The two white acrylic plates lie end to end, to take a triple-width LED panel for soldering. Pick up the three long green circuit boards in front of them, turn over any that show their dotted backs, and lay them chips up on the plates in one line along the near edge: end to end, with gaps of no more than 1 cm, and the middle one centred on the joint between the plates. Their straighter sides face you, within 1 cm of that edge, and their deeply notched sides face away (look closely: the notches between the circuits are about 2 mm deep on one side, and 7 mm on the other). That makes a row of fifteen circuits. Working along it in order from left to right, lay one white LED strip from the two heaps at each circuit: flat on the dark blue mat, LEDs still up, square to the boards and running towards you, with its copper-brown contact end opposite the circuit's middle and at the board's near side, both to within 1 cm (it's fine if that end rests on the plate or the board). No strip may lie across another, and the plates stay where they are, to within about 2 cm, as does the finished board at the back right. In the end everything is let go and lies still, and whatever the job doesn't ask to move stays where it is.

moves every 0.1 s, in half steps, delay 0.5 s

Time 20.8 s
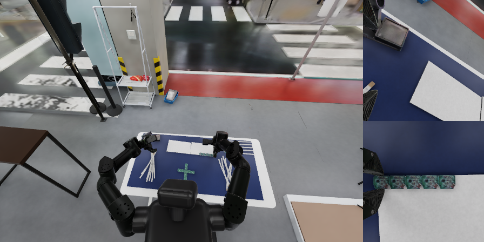C550 R569827420496600501515500599023e579712350 L436811443533579552544536418095e394723335

R488500502 L497504496
R488500502
R486500502
R486500502
R488500502
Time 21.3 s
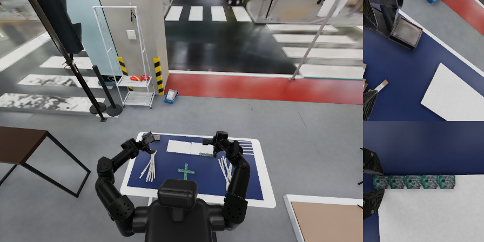C550 R569827420496600501515500599023e579712350 L432813441531580551548533419095e392722334

R490500501 L513500488496504503500
R492498501 L527498476495508505500
R490498501500500502514 L559492454489516508500
R490498501500500502512 L574492436483520510500
R490480501500500502509 L593490425479524513500
R492462501 L603492422480528515500
R495430491502498512517 L608496419480530517500
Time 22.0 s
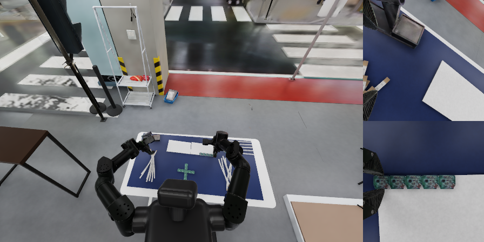C550 R569827420496600501515500599023e579712350 L433814439530582549547532418095e392721334

R492410473503496522517 L602502418480528519500
R492394455507494535514 L602506418483530520500
R482392442506492546506 L602508418485532522500
R484400425505492556500 L602512418485532522500
R479408416506490564500 L602516418485532522500
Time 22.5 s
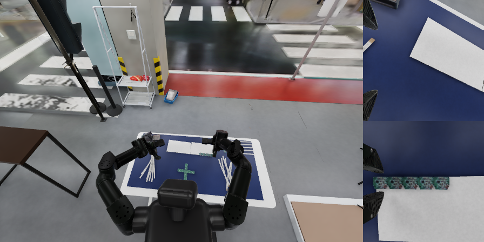C550 R567822419494600500514500599034e582708348 L452813421527592529528521406095e396716338

R484440407505490566500 L593518423489530522500
R484466407503490566500 L584520431491526521500
R492496426498494549500 L558516452494518517500
R501510449496498531500 L542510468495514511500
R497504478498498514500 L517504488499506504500
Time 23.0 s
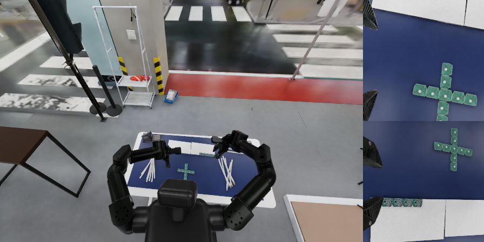C550 R562797405456590502506500600049e607697331 L476816400513599508501508400095e413713348

R503506494 L506500499
hold
hold
hold
hold
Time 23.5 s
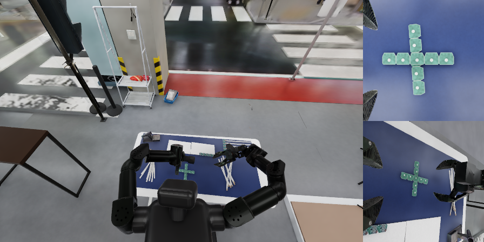C550 R558791388423563499498500600049e617705317 L491820387500600500484500401095e432713352

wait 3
L503516504498500500460
L501532508498498500460
L498540500498498502460
L497538494498500502460
L501524496500500500471
L497512496500500500482e499516496
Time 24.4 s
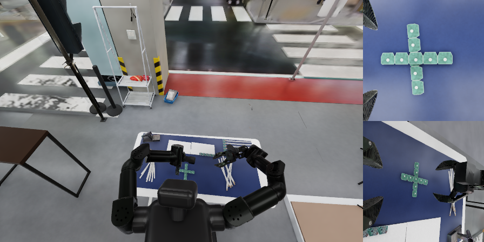C550 R558791387422562499499500600049e617706317 L491820386500600500483500401095e433713353

L499504496500500500491
L499502494
L499502496
hold
hold
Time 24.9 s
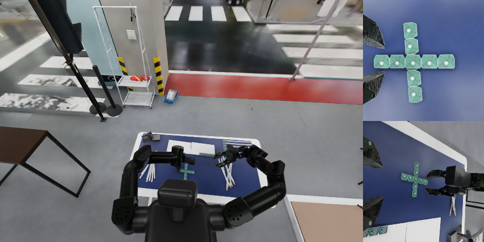C550 R558791387422562499499500600049e617706317 L492827388500600500483500401039e435717352

hold
L500502498
L500502500498500500481
L500502500500500500481
L500500500500500502485
L502500500500500500492
L502500500500500500492
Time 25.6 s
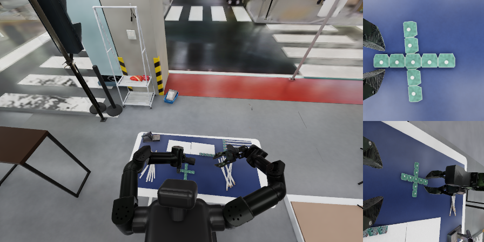C550 R558791387422562499499500600049e617706317 L492827387500600500483500401034e435718352

L500500500500500500492
L500482500
L500462500
L503450504
L501450506
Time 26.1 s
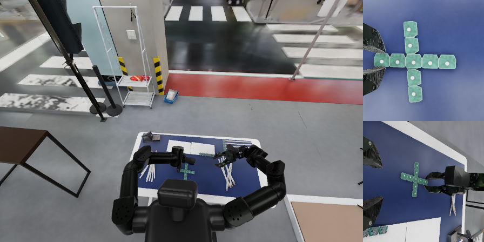C550 R558791387422562499499500600049e617706317 L492827387500600500484500401023e435718352

L500470502e490494501
L501486504e494504499
hold
hold
hold
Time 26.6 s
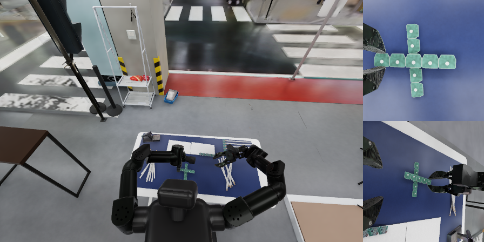C550 R558791387422562499499500600049e617706317 L491821387500600500484500401023e434715352

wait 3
R484492498501500508496 L502482498499500494490
R469484496500500516500 L502464498499500490490
R442472491500500528500 L502448500496496466490
R424462488501500536500 L506442497493494444490
R405456484500500544500 L494446497491488433490
R395452482501498550500 L498450488489490429490
